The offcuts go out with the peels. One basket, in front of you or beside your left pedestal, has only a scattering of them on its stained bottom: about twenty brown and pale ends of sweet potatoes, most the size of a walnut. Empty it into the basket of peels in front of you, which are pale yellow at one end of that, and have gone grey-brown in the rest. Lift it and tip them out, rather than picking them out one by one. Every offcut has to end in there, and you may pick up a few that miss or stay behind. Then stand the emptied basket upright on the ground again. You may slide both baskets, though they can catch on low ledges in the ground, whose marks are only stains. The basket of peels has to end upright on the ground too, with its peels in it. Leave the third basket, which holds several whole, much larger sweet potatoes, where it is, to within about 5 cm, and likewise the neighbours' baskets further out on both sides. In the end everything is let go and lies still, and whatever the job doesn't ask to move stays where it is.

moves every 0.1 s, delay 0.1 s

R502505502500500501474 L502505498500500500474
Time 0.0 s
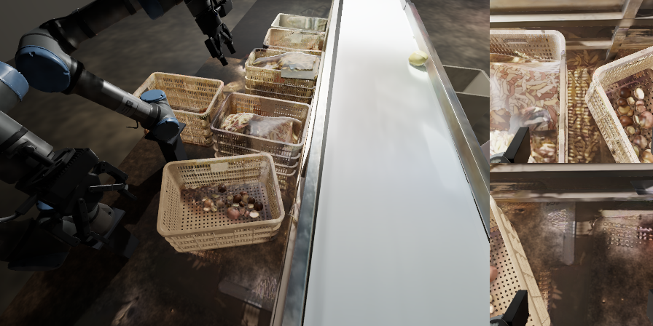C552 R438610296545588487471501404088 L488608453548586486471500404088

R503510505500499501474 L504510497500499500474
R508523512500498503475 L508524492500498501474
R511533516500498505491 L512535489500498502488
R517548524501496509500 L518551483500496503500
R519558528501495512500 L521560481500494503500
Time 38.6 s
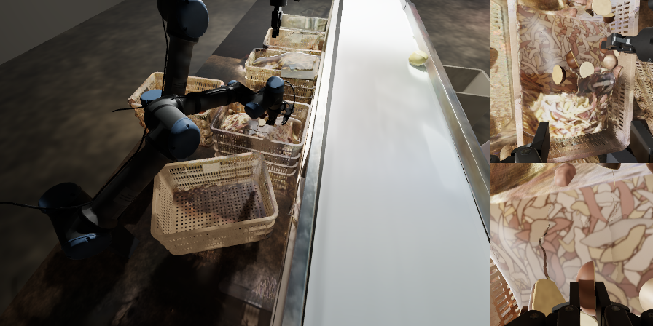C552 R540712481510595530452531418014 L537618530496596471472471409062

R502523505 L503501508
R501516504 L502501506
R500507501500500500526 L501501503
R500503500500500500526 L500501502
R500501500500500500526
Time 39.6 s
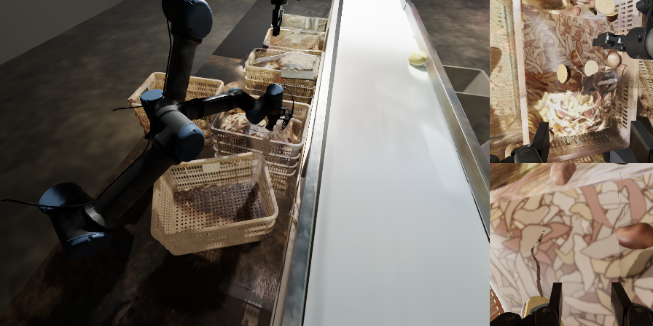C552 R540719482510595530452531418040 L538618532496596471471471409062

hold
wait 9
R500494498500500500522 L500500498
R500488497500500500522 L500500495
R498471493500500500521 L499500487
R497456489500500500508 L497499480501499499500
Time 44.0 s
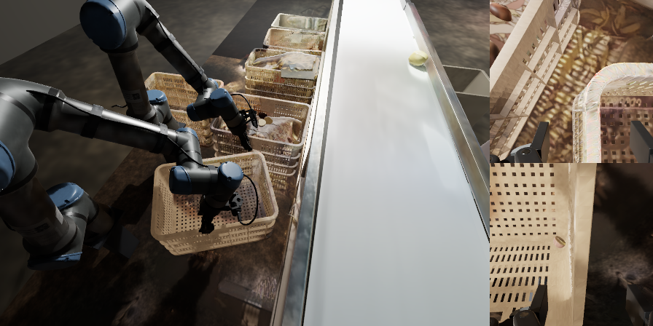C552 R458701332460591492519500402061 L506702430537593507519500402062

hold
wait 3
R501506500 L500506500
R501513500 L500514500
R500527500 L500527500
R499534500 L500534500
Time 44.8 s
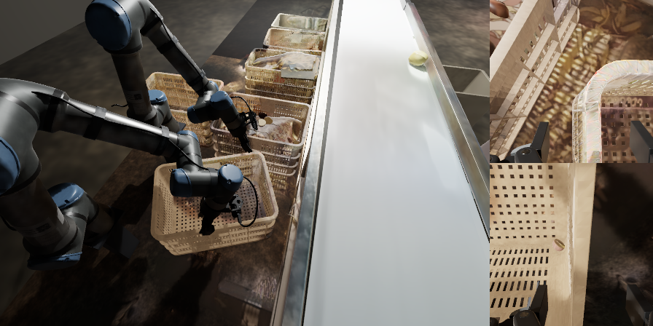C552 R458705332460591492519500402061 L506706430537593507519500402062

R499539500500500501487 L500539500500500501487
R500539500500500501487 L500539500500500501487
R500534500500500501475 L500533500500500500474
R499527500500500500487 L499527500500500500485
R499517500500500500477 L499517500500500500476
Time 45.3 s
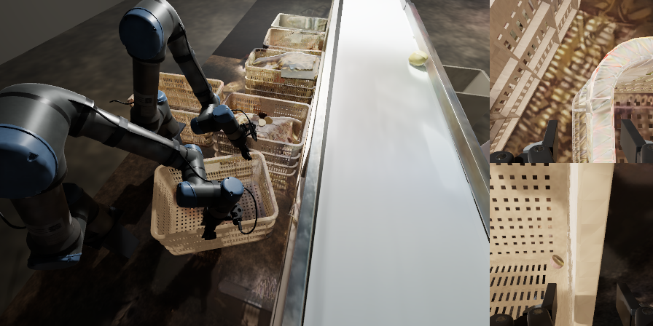C552 R458721332460591492519500402036 L506721430537593507519500402037

R499512500500500500489 L500512500500500500487
R500506500500500500481 L500505500500500500480
R499502500500500500491 L500502500500500500489
R499499500500500500476 L500499500500500500476
R499498498500500500484 L501497502501499500484
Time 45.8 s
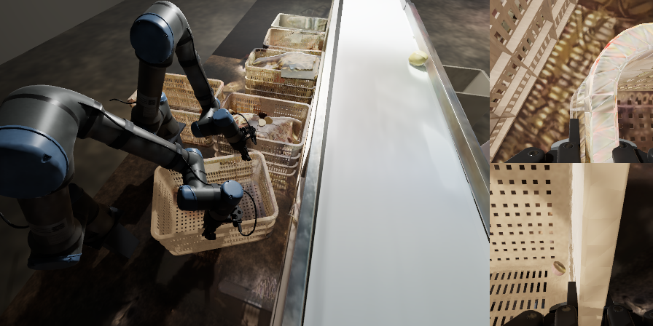C552 R458724332460591493519500402016 L505724430537593506518499402016

R499498498500500501485 L501497503501499500485
R498499497499500501487 L502497503501499500487
R498500498499500501487 L503498503501500499487
R498501498499500501487 L503498503501500499487
R498501498 L503498503
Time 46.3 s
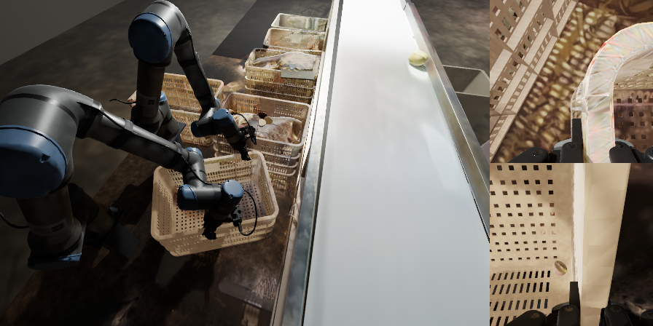C552 R458723333460591493519501402014 L505724429536593507518500402014

R498501498 L502499503
R498501498 L502499503
R497501498 L502499503
R495498498500500500490 L500494502
R493496498 L497489502
R489488500502499498490 L489474501503499497490
R487482501503499497490 L483463501504498496490
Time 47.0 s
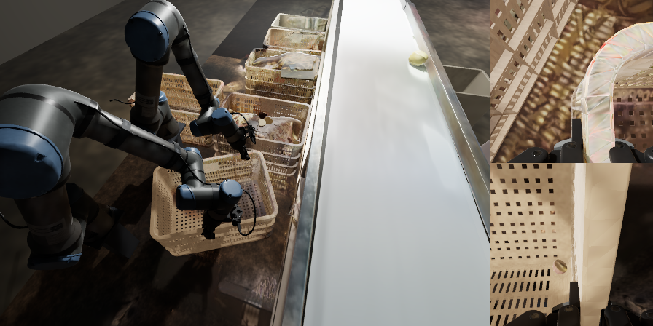C552 R457722332461592493519501402014 L503721429537593507519500402014

R483472501504498495490 L476446502505497493490
R483466501505498493490 L473437502505497493490
R484460501506497491490 L471429502505497491490
R486459501506497491490 L472427502505497491490
R491457501505496490490 L473425502505497489490
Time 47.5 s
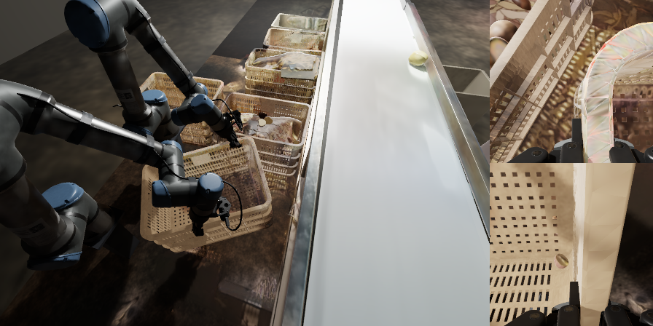C552 R449707332471596499523506403014 L491693431547587517524506403014

R492456501505496490490 L473424502505496489490
R496454502505496489490 L475422502505496488490
R498454503506496489490 L477420502505496488490
R502453505506496488490 L479419502505496488490
R504453505506496488490 L480419502505496488490
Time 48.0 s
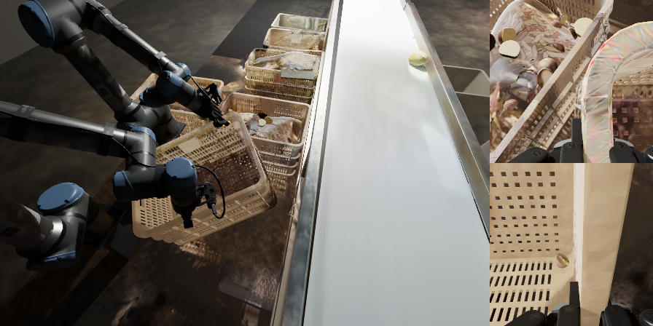C552 R447686333488599506531509405014 L480658432560575527531509405014

R508453508506496488490 L481418503506496488490
R510452510507496488490 L483417504507496487490
R514452513508497488490 L486416505507497488490
R516452516508497488490 L488417506507497488490
R520454522509497489490 L493417509508497489490
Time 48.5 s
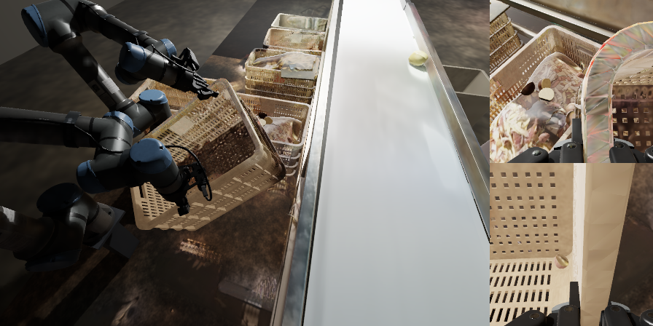C552 R452665337506599516538513408014 L472621434571560538538513408014

R522454526509497489490 L496417511509497488490
R525456534511498491490 L502417515510498489490
R527458539511499491490 L506418517511499490490
R530463547512500492490 L513421521512500492490
R532467551512500493490 L517426524512500493490
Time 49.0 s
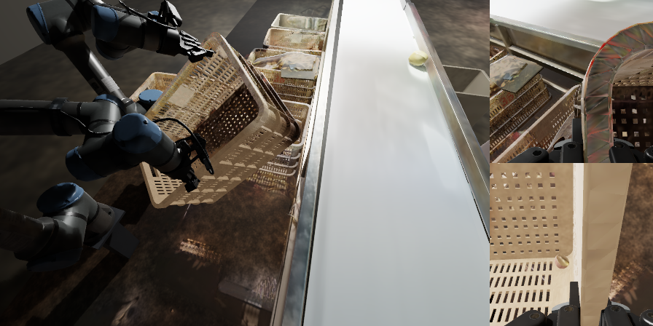C552 R463646352520593532543521412014 L473585440578541548543521412014

R532474554512500495490 L521435526512501494490
R532478555512500496490 L522441526511501495490
R527486548510501497490 L521455522510501496490
R523489542509501497490 L519463519508501497490
R515495529505501498490 L513478513505500498490
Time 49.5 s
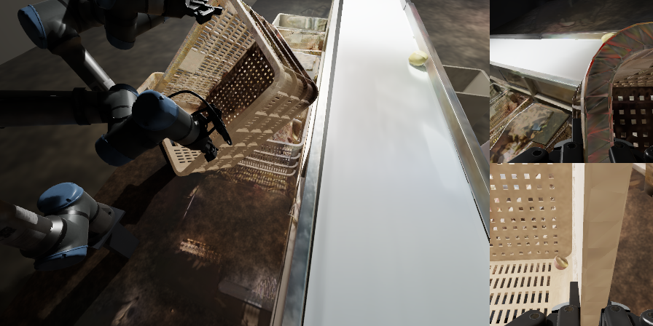C552 R477637374526584547543533416014 L483562451581527552543533416014

R511496521504501499490 L509483509503500498490
R505499509 L504492504
R503499505 L502494502
R500499502 L500497501
L499497500
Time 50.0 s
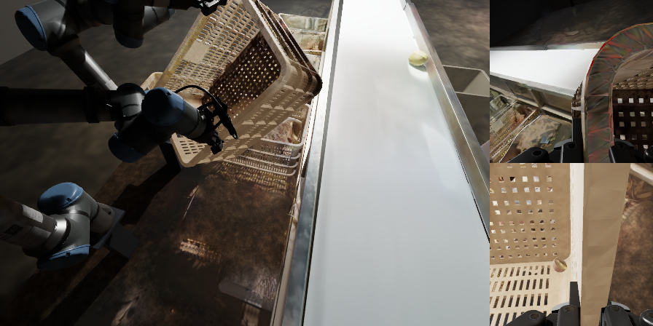C552 R479637379528583549543535417014 L485558453581525553543535417014

L499497500
L499497500
L500497500
hold
hold
hold
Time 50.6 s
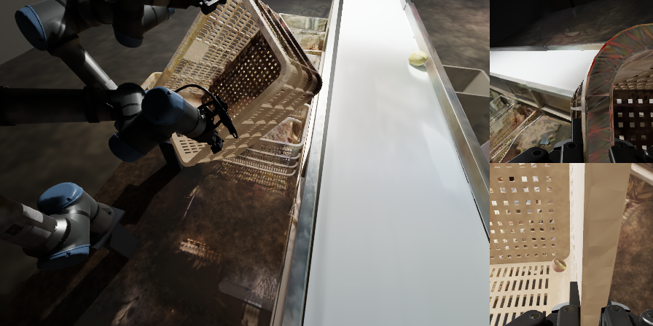C552 R479636380528583549543535417014 L485557453581524553544535417014

hold
R503500506501500499490 L502497503501500500490
R506499511 L505494505502501500490
R514497527505500499490 L513486511506501499490
R520496539507501499490 L519481515508502498490
R530499560512502498490 L528474525512502498490
R536501571513502497490 L533472530513502498490
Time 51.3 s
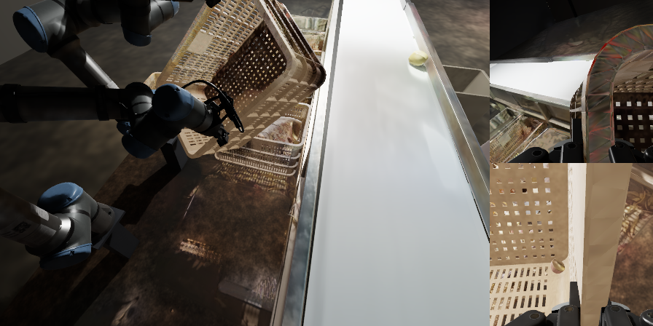C552 R486635393530578555543541419014 L491550458583517553543541420014

R540507581515502497490 L537476534515503498490
R541510581515503497490 L537482533515503497490
R540516581515503497490 L536490532515503497490
R541519580515503496490 L535495530515503497490
R541522580515503496490 L532500528515503496490
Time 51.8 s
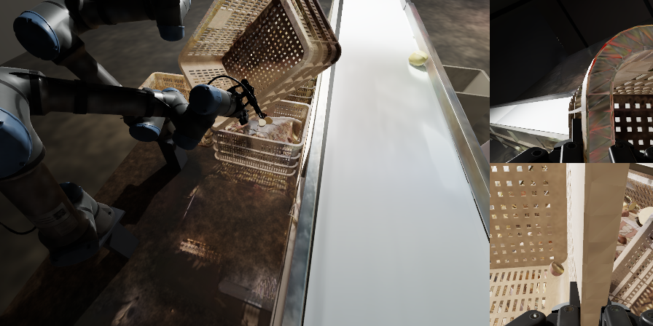C552 R505640429536561571542557429014 L507542473585501552543556429014

R542524580515503495490 L530503527515504496490
R542525578515504495490 L526507524515504495490
R542525578515504494490 L523510523515504494490
R542524574515504493490 L517513518516504492490
R542522572515504491490 L513514516516504492490
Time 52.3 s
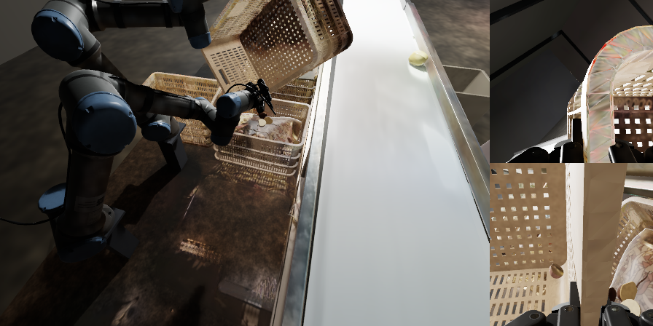C552 R524650465545538580544568442014 L519544485587480545545568442014

R539518562514504490490 L505514510515505491490
R537515556513505490490 L501514506514505490490
R532509542512505490490 L493512499512505489490
R529505535511505489490 L489511495511505490490
R524499523510505489490 L483508489510505490490
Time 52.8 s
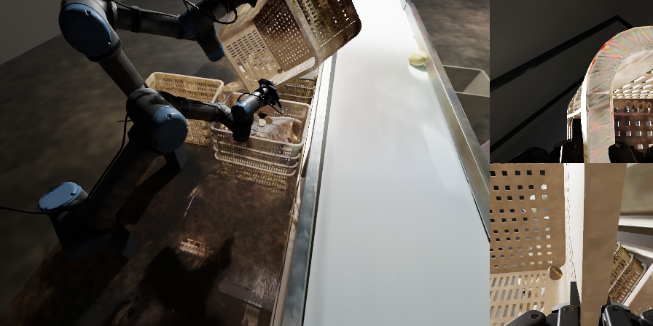C552 R540655489556513582553571453014 L518549487585458532553571453014

R523496517509505489490 L480507486510505489490
R519491508508505489490 L476505481509505488490
R518489504508505488490 L473505478508506488490
R514486497508505488490 L470504474508506489490
R513484494508505488490 L469504471509506489490
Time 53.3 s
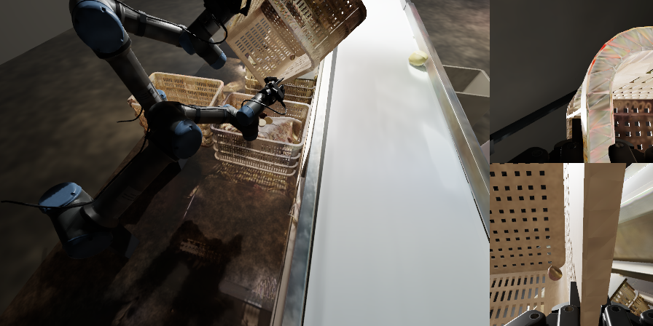C552 R549650493562490578562567459014 L507551479577439518562566458014

R510481488508506488490 L467504467509505488490
R510479484508506488490 L465503464509506488490
R507478477508506489490 L464504461508506488490
R505476475508505489490 L463504459509506489490
R503475470509506489490 L462506454509505489490
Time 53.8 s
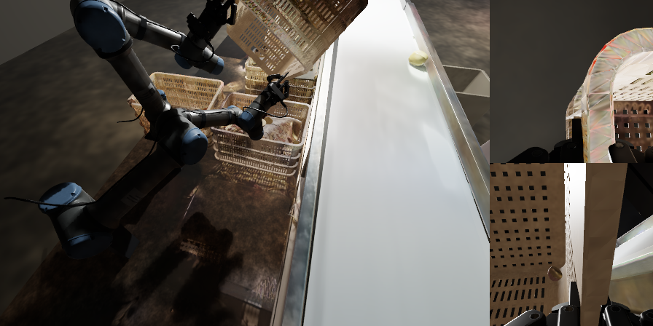C552 R552639485564468570571559462014 L491552463565424502571559461014

R501475469509506489490 L462507453510505489490
R500476466510505489490 L462510450510505489490
R499477466510505489490 L462511451510505489490
R498479465510504490490 L463516450511504490490
R497481465510505490490 L464518450511504490490
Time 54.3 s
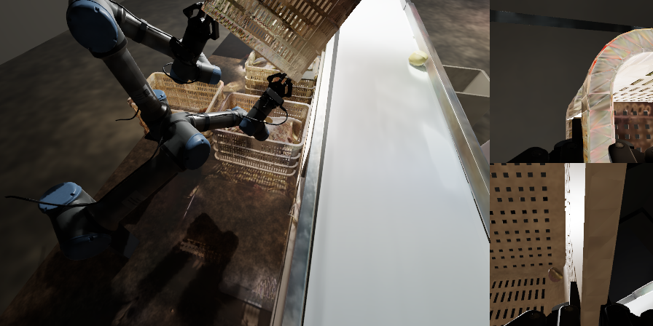C552 R550626471561446558579551465014 L474556441550414485578551464014

R496483463510504491490 L465522450511504490490
R496484462511505490490 L466524451511504490490
R494486458511505491490 L466525452511505490490
R493485456511506491490 L465525451512505491490
R492488454511507494490 L468523453512506493490
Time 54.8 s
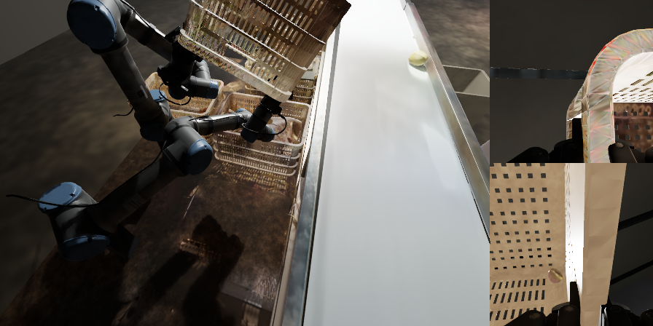C552 R547618454554428543584544468014 L458566419534412467583544467014

R492487455512507495490 L470521455513506494490
R496490465511506497490 L480516464511505496490
R499491475510504498490 L486513471510504498490
R503494487506502499490 L494509483507502499490
R503498493504501500490 L497507488505501499490
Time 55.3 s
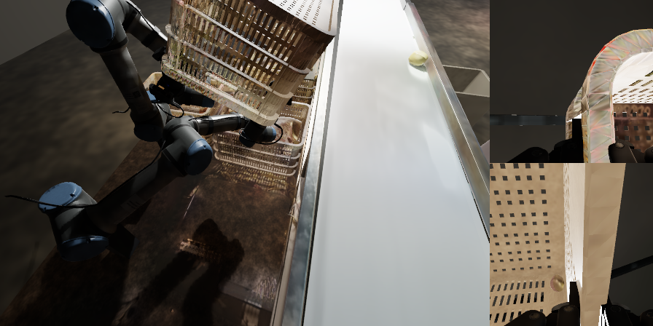C552 R544613440552419526584544469014 L449573404526417451584544469014

R503500499 L499503495
R503502499 L500502497
R502502500
R502502500
R502502500
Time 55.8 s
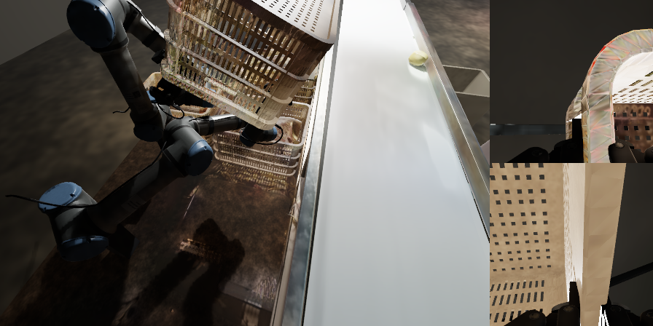C552 R544613439552418525584544470014 L449574403525417450585544470014

R502501500
R502501500
R502501500
R502501500
R502501500
